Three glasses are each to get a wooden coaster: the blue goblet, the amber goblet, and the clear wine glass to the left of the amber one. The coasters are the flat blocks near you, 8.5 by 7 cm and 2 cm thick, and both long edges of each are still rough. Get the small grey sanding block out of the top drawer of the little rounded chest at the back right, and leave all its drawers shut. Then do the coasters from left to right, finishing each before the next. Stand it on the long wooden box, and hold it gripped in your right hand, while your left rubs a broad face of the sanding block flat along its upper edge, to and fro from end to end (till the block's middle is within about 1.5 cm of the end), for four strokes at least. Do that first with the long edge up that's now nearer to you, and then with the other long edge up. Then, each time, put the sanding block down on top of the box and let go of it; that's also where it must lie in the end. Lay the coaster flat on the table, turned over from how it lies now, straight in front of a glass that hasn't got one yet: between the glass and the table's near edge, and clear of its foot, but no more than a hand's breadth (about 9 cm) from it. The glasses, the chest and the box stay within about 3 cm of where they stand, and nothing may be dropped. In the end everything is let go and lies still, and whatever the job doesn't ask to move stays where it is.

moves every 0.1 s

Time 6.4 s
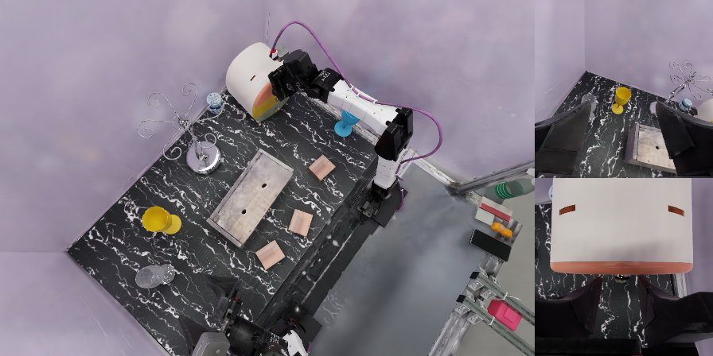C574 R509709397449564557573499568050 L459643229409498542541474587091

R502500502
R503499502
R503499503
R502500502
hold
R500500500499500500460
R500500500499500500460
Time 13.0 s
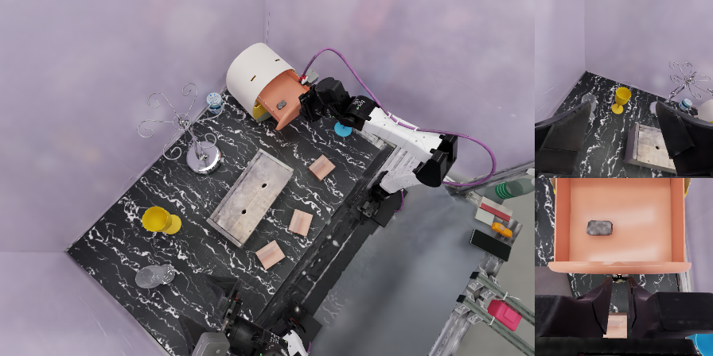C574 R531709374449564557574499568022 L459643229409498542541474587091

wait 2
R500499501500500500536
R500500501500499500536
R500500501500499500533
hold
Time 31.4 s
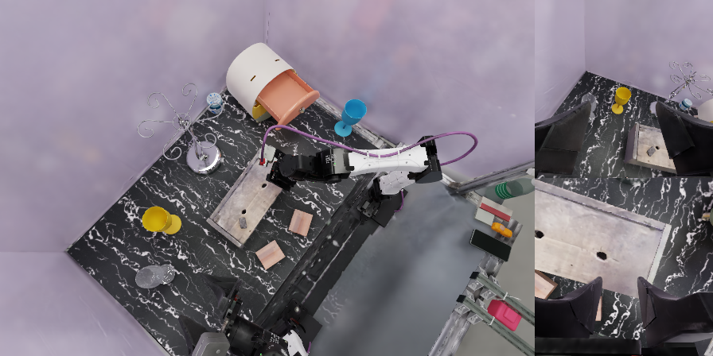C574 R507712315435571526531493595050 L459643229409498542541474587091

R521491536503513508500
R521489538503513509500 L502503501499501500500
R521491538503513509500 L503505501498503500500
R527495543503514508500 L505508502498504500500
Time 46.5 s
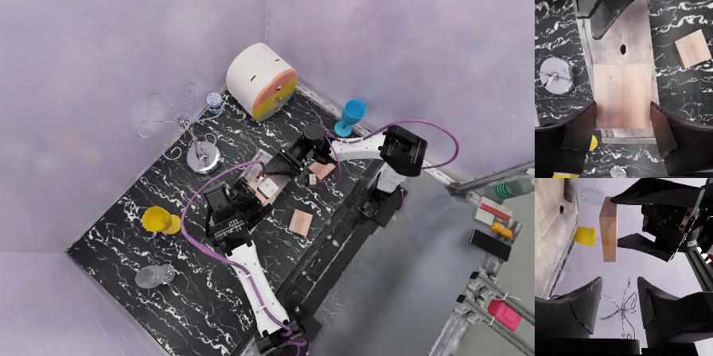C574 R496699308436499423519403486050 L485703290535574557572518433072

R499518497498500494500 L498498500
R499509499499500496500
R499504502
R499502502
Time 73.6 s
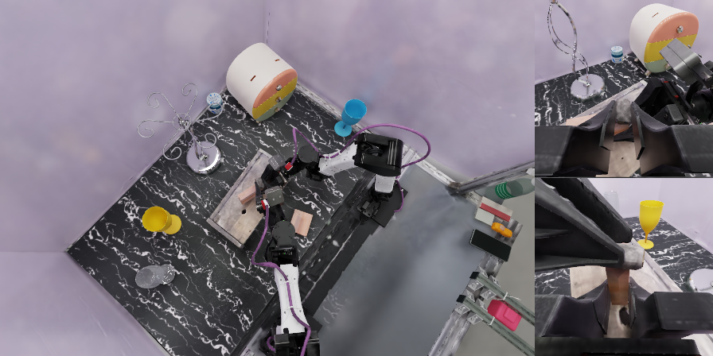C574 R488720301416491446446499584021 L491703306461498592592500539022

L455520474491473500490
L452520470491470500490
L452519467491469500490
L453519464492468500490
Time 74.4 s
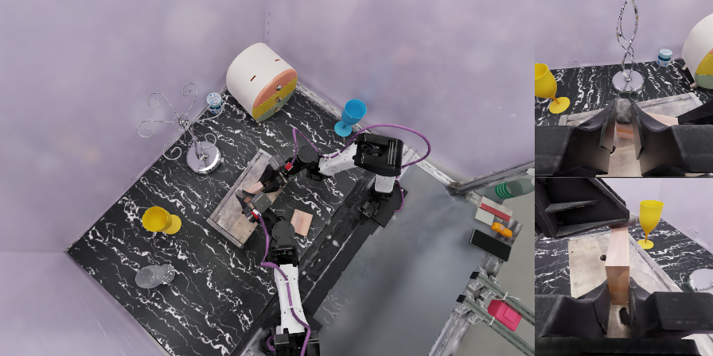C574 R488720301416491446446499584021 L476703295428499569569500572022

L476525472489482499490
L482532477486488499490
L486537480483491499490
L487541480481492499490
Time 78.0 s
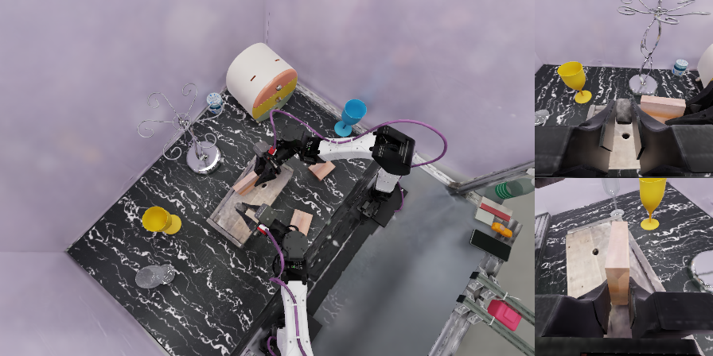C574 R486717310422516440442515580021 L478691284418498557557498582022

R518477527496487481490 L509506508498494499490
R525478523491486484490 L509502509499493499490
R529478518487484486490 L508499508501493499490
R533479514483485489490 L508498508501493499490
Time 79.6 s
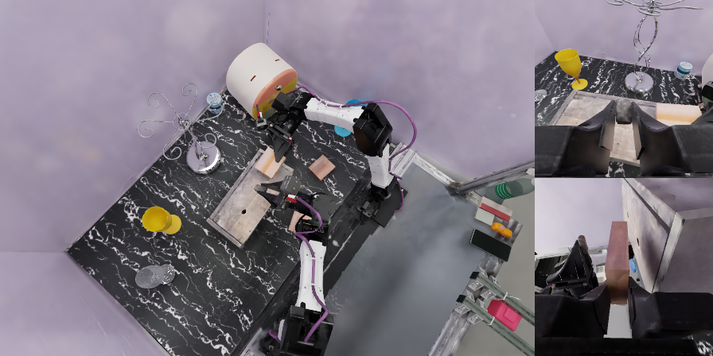C574 R506716326442515420521598504021 L492694299408499538538498592022

R495471502453507449490 L508502508498494500490
R495475502460506459490 L506500505499495500490
R495477503464506464490 L504500504498496500490
R496477503466506467490 L504501503498496500490
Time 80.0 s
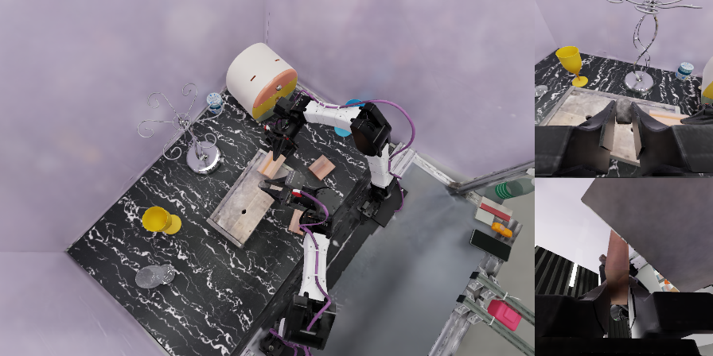C574 R506715325443514419564569466021 L495694301406499534534497594022

R495475504467506468490 L505501505498496500490
R495474504476504477490 L504502504497497501490
R496475502473504468490 L504503503497498501490
R497476502468505459490 L503502502497498501490
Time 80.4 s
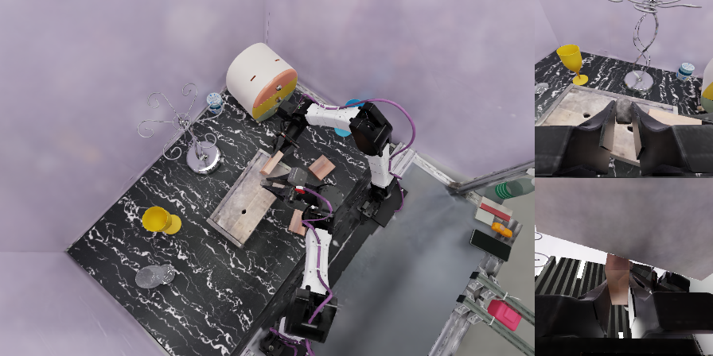C574 R506714327442509419579530446021 L496695302405499532532497595022

R498476500474504468490
R499477500484503480490
R498476501494502494490
R497475502
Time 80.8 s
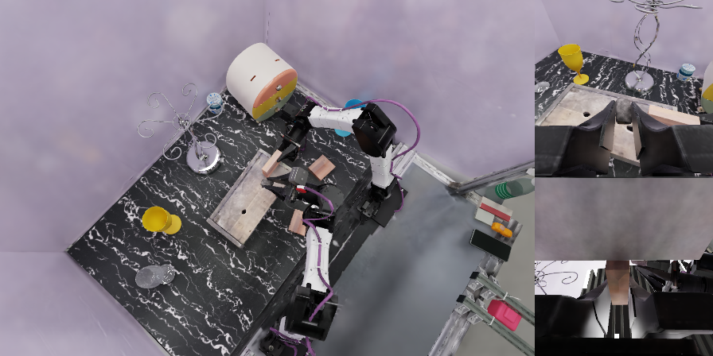C574 R506714326442509419581496441021 L497694303405499531531497595022

R497476501503500506490
R497476501504500508490
R498477500504500508490
R498481501504500508490 L500502500
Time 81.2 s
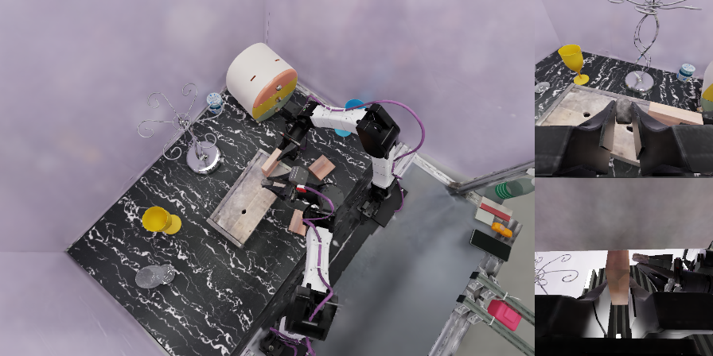C574 R506712327441509420580494441021 L497694303405499531531497595022

R498486500503500506490 L500502500
R499494500501499504490
hold
hold
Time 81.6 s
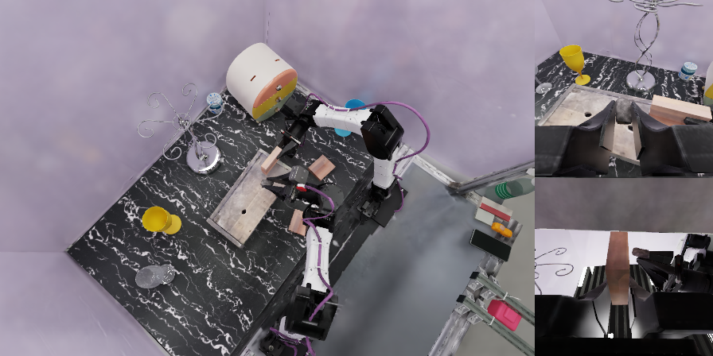C574 R506708327440509420580502440021 L497694303405500531531499595022

hold
R500503500
R500506500
R500505500
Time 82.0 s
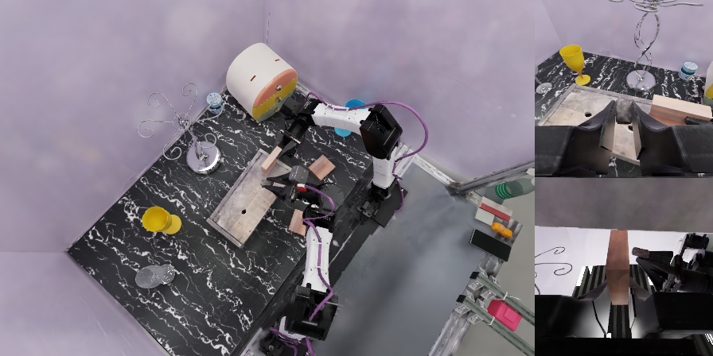C574 R505708327441509420581502441021 L497694303405500531531499595022

R500503500
hold
R500497500
R499498500
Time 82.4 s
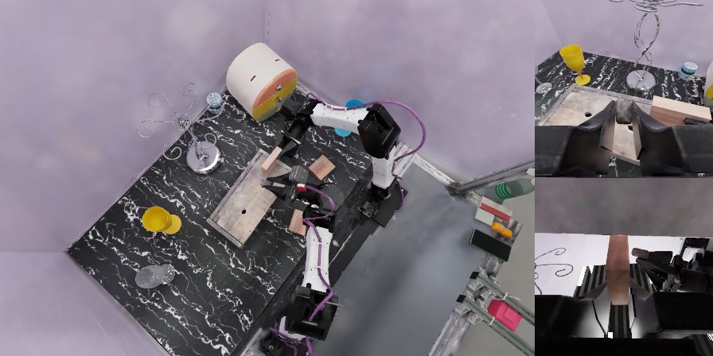C574 R506708327441508420581501441021 L497694303405500531531499595022

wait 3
R499501500 L498501506
R500503500 L497501511501501500490
R500507500 L494503522502503500490
R500510500 L491505530503505500490
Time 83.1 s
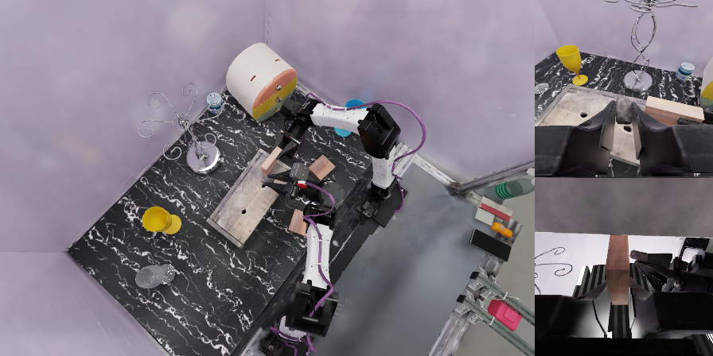C574 R505708327441507420581502441021 L497694306405499532532498595022

R500510500 L491505526503505500490
R500513500 L489506526503505499490
R501514500 L489505523503504499490
R502515499499501497490 L491503523503504499490
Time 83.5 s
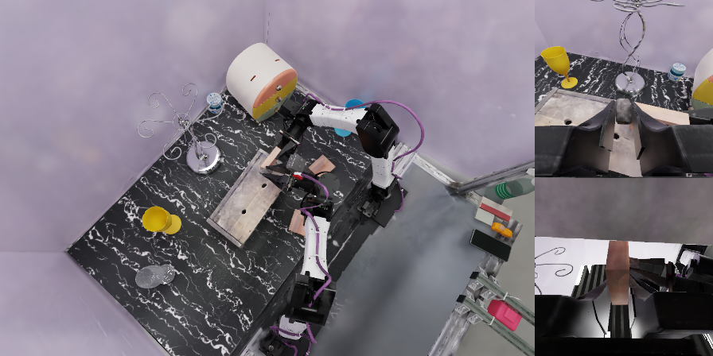C574 R505709327441507420581504441021 L496696313406499535535497594022

R502514499498501497490 L492504518503503499490
R503514499499501497490 L493509512502503500490
R502510499 L494510508
R501508499 L494510506
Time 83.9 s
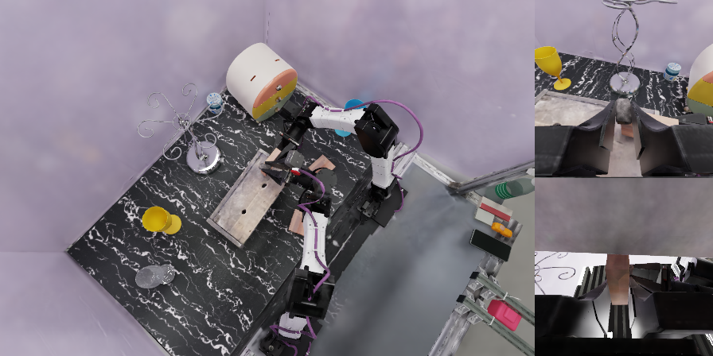C574 R505713327441507420581502441021 L495698317407499538538496593022

R502509499 L493511504
R502509499 L493509503
R502509498 L493511501
R503510499 L493513500
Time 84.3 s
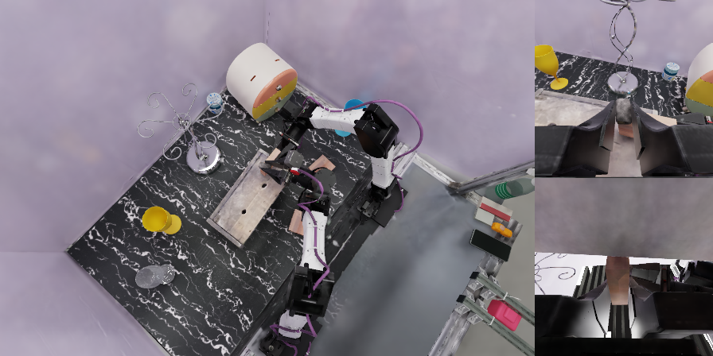C574 R505713327441507420580503441021 L495699318408498538538495592022

R503510498 L494512500
R503509498 L494512499
R503509498 L494510499
R503509498499500497490 L494509499
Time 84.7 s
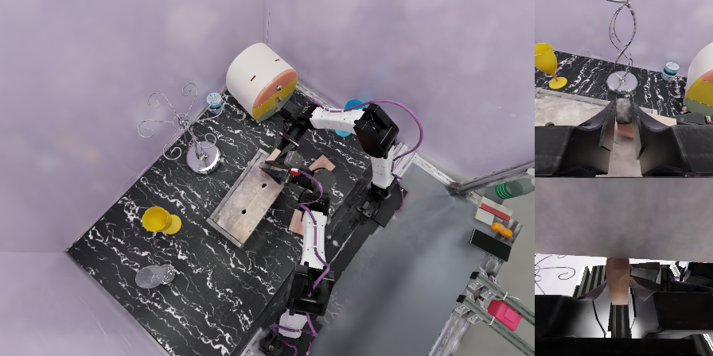C574 R505714327441507420580503441021 L495700318408498538538494592022

R503508498499500497490 L493508499
R502507499 L493508499
R502506499 L494507499
R501504499 L496504500
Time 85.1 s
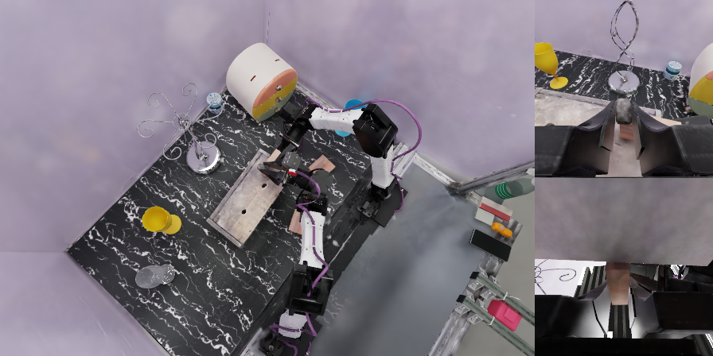C574 R505715327441507420581502441021 L493702318407498538538495592022

R501503499
R500503500
R500503500
R500503500
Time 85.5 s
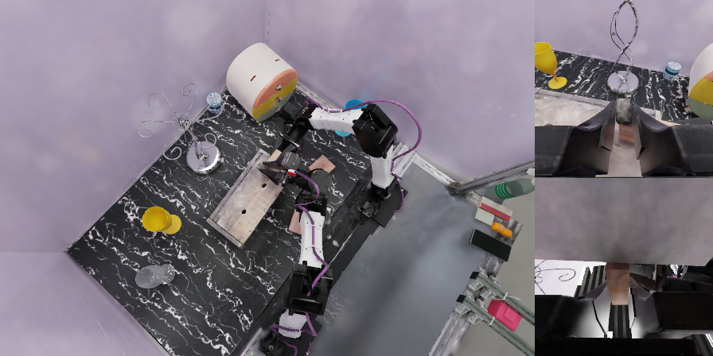C574 R505715327441507420581502441021 L493702318408498538538494592022

R499503500
R499503501
R499503501
R499503501
R499503500
R499502500
R499502500
R499502500
R499502500
R499502500
R499502500
R499502500
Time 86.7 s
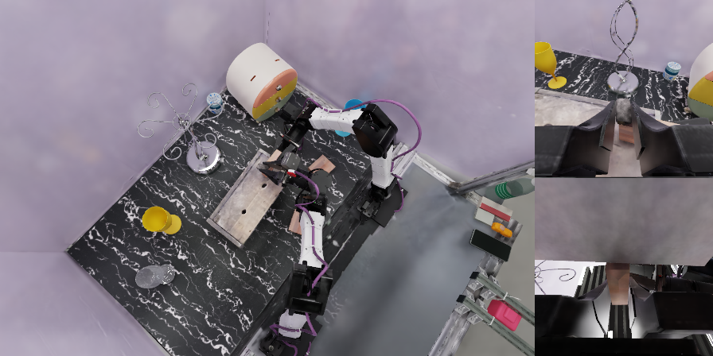C574 R506715327441507420581501441021 L493702318408498538538494592022

R500502500
R500502500
L501503500497501500490
L501506500494501501490
L501511500491501501490
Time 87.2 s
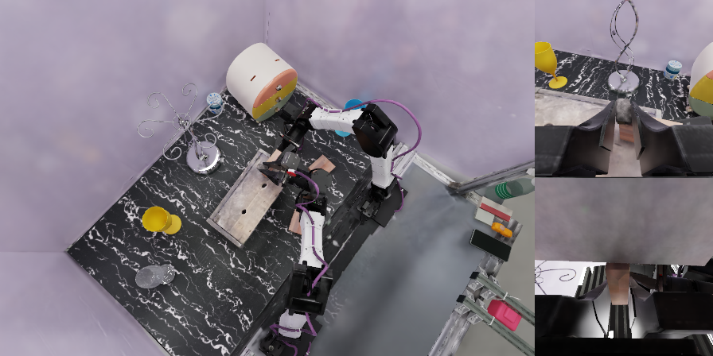C574 R506715327441507420581501441021 L493703318408499538538496592022

L501514500490501502490
L509511510494508501490
L518510520495515501490
L522510528495521501490
L525511535495526501490
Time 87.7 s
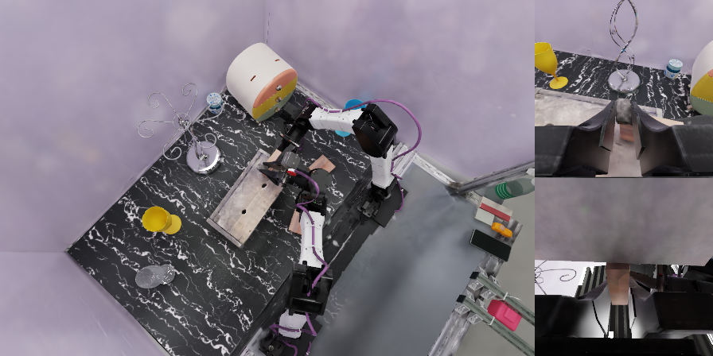C574 R506715327441507420581501441021 L493703319408499539540497592022

L530511540494531501490
L534512544495534501490
L537513545496535501490
L540513544496536500490
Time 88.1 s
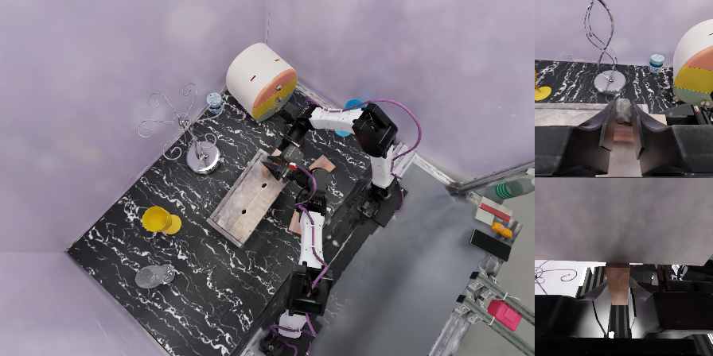C574 R506715327441507420580501441021 L497703326417499556556500583022

L539513539496533500490
L539514535496531500490
L538514530496528500490
L536515526496526499490
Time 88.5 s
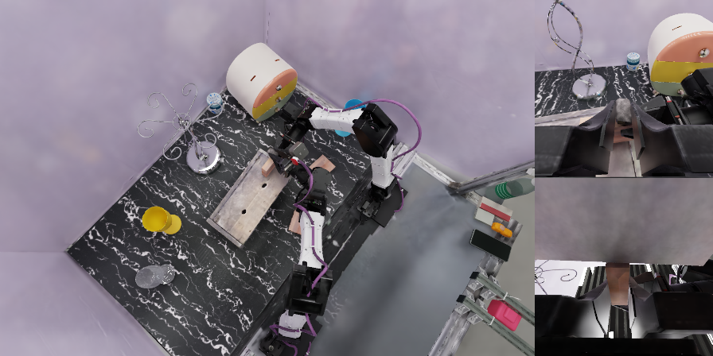C574 R506715327441507420580501441021 L502703333429498570570500571022

L529526518491520500490
L523535512488515500490
L521542509485513501490
L520547508483513501490
L520552508482513501490
L520554507481513501490
L520557507480513501490
L519557507480513501490
L518559505479512502490
L516561504478511502490
L514563503477510502490
L513564502477509502490
L513564502477509502490
L513564502477510502490
L513564502477510502490
L513564502477510502490
L513564502477510502490
L513564502477510502490
L513564502477510502490
L513564502477510502490
L513542504485509501490
L512520507494508500490
L499517499493501501490
L486515492493494502490
L482514489492492502490
L478514481492485502490
L471514473492479502490
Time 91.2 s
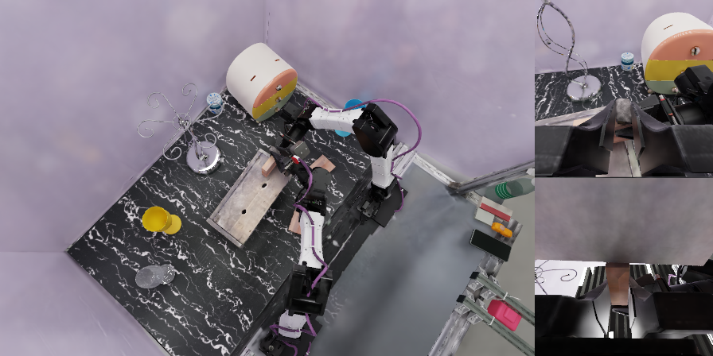C574 R506715327441507420580501441021 L503703333431498572572500569022

L466513465492473501490
L463513460492469501490
L464512456492467501490
L464512452492466502490
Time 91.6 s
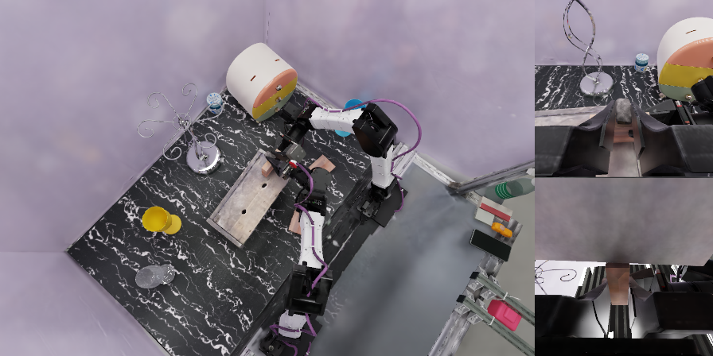C574 R506715327441507420580501441021 L499703329422498563563497578022

L466511451491465502490
L469510450491466501490
L473510454492469501490
L477510458492472501490
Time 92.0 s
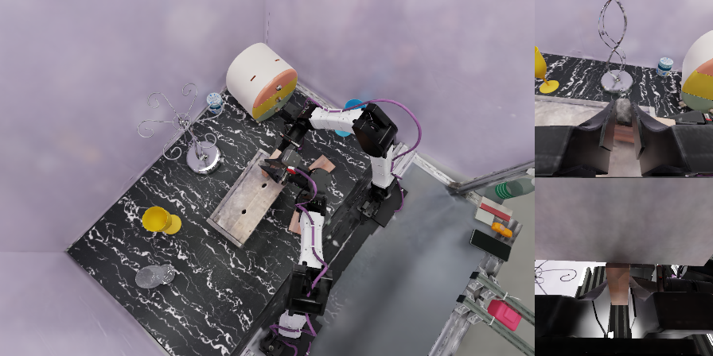C574 R506715327441507420580501441021 L494703321411499545545496589022

L490508476494485501490
L504506498498499500490
L506506504498503500490
L515505516499511500490
L522504527500518500490
L529505536500526500490
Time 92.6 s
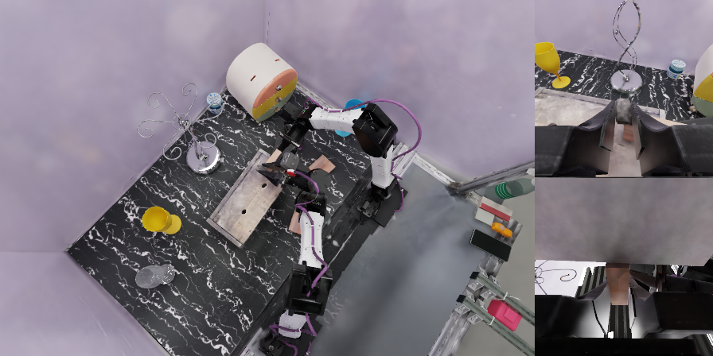C574 R506715327441507420580501441021 L493703317407499537537497593022

L536505546499533501490
L542506552499539501490
L544506549498538501490
L545507544497537501490
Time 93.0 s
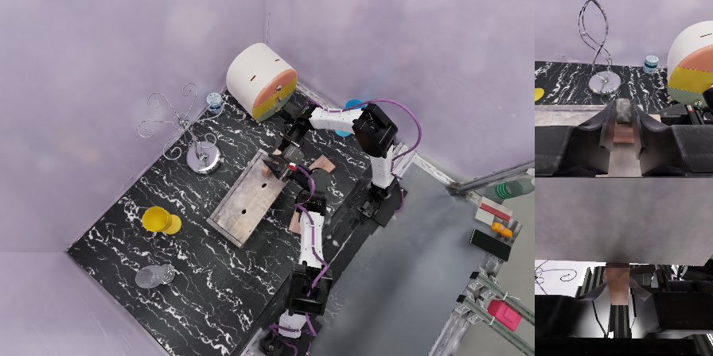C574 R506715327441507420580501441021 L498703327419498558558497581022

L546508539497535501490
L544508534497532500490
L542508529497529500490
L521511514495515501490
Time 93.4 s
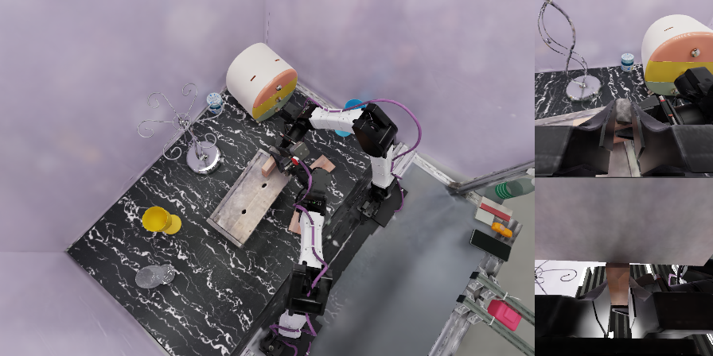C574 R506715327441507420580501441021 L504703334432498573573499568022

L502513502493503501490
L495513497493498501490
L484514488492491502490
L473515478490483502490
L475514478490483502490
L469514469490476502490
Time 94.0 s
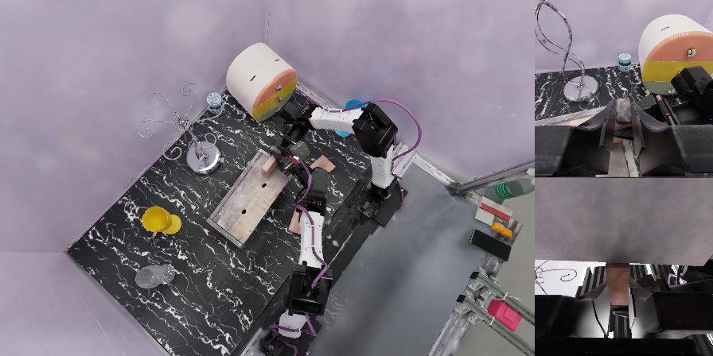C574 R506715327441507420580501441021 L504703334432498573574498568022

L462513460490469502490
L458513452490463502490
L458512448490461502490
L461511446490461502490
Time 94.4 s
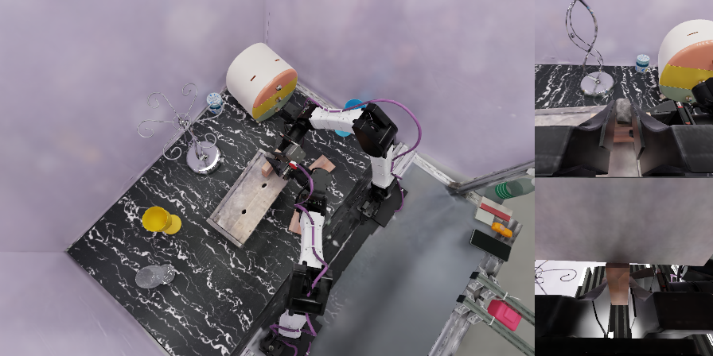C574 R506715327441507420580501441021 L498703327419498559559496581022

L464510446490462501490
L469510450491466501490
L474509454491470501490
L487508473493482501490
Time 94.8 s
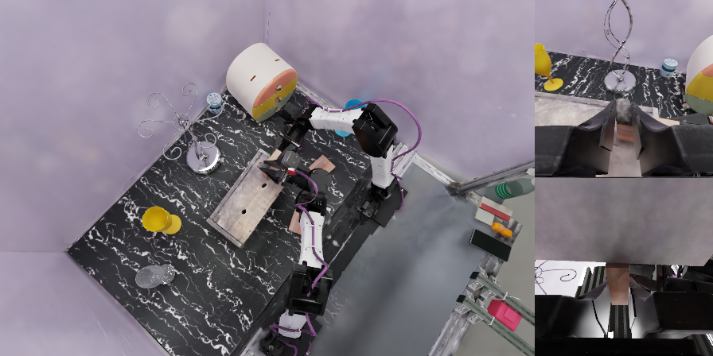C574 R506715327441507420580501441021 L493703319408499540540496592022

L502507495496497500490
L504506502497501500490
L514505514498510500490
L521504525499518501490
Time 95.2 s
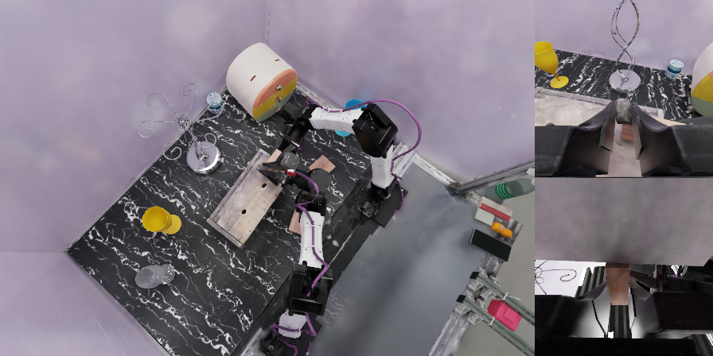C574 R506715327441507420580501441021 L493703318407499538538496593022

L527505535499525501490
L534505544498532501490
L539506547498536501490
L542507546497537501490
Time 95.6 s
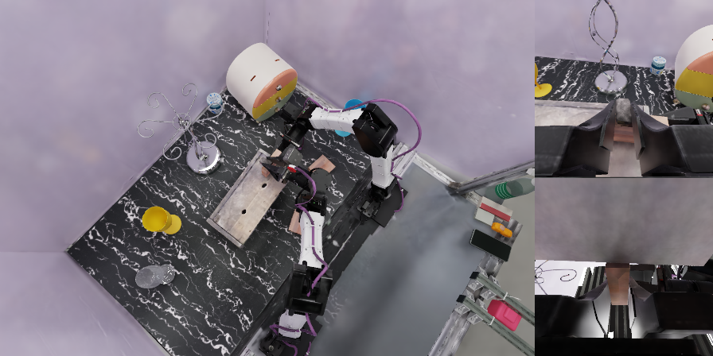C574 R506715327441507420580501441021 L496703325415498553553497585022

L544507543497536501490
L546508540497535501490
L543508534497532501490
L542508530497529500490
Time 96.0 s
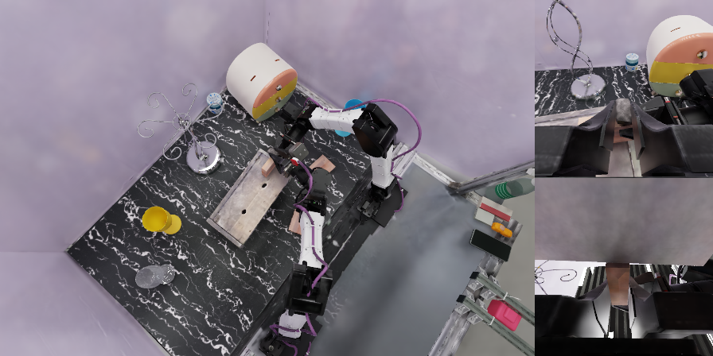C574 R506715327441507420580501441021 L503703333430498571571499570022

L521510515495515501490
L501512501494503501490
L494513497493498501490
L483514488492491502490
L473514478491483502490
L474514478491483502490
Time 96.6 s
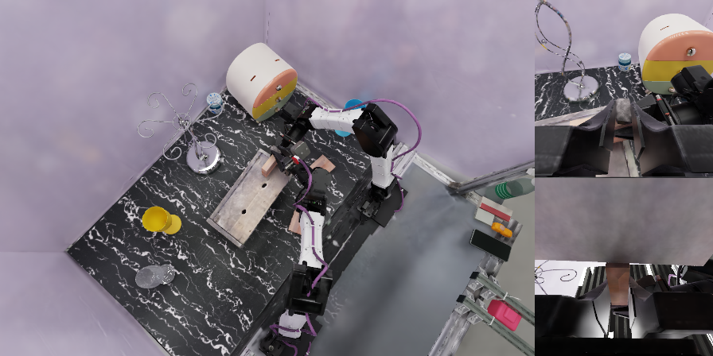C574 R506715327441507420580501441021 L504703334433498574574499567022

L468514469491476502490
L462513461490469502490
L459513454490465502490
L459512450490463502490
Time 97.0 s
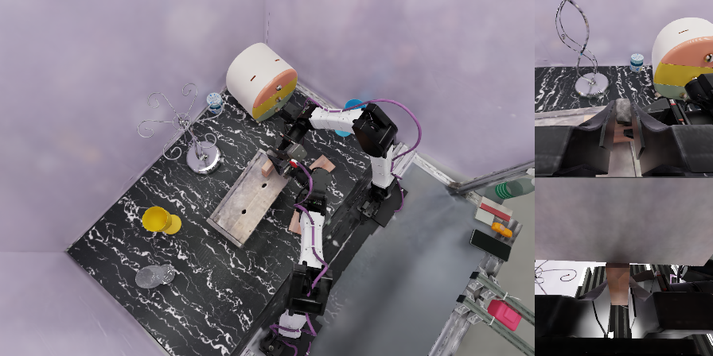C574 R506715327441507420580501441021 L500703330423498564564496577022

L462511447490463502490
L464510446490462501490
L469510449491465501490
L473510452491468501490
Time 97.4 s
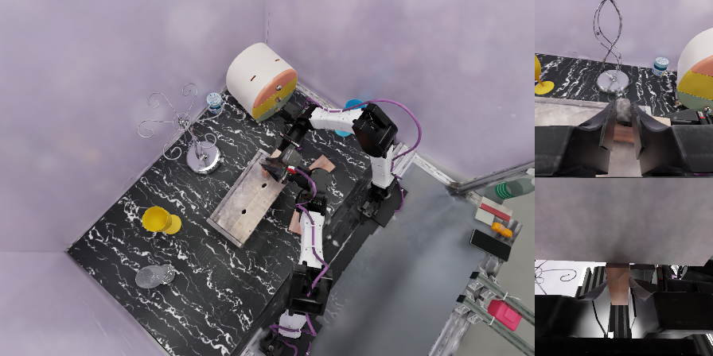C574 R506715327441507420580501441021 L494703321411499545545495589022

L477517460487474502490
L483522470484482503490
L487526479483488503490
L488529480481489503490
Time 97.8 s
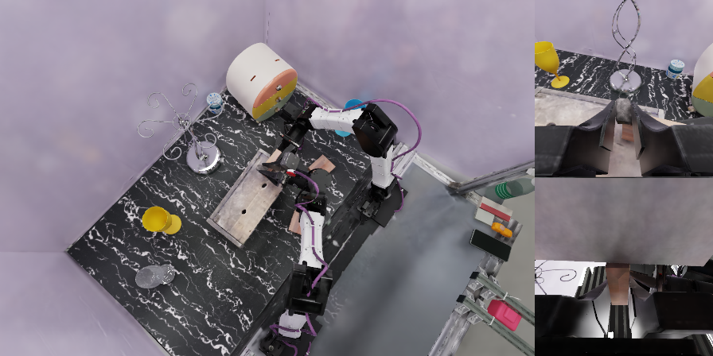C574 R506715327441507420580501441021 L493703317407499537537496593022

L488532480480489504490
L488533480479489504490
L490534482479491504490
L491535485479493504490
